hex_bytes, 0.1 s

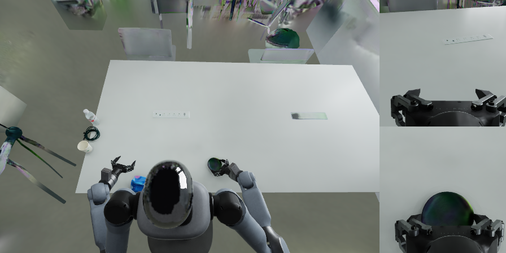R 205 1263 327, -48 73 48, 71 1 71, 97. L -372 1138 334, 22 59 78, 96 -1 -26, 103. Camera 1274, 2 90 45, 100 -2 0

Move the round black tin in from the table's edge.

8007FC7FE8008008003B0800800800800800800000
